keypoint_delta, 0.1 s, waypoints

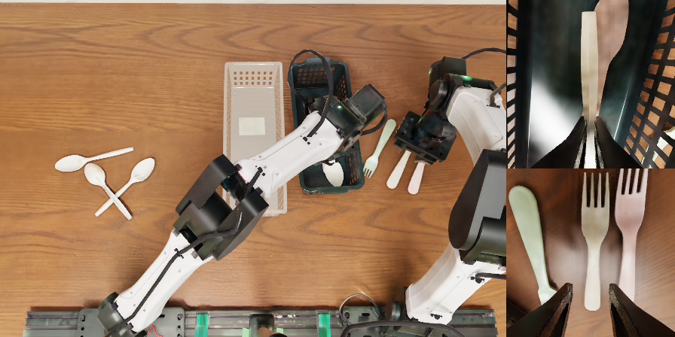R 343 840 323, -1 100 -2, 85 -1 -53, 33. L 170 853 337, 11 97 23, 96 -16 23, 8. Camera 888, 1 95 32, 100 -1 0

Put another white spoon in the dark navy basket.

R501499500497501504504501497 L500512499513496511476501502
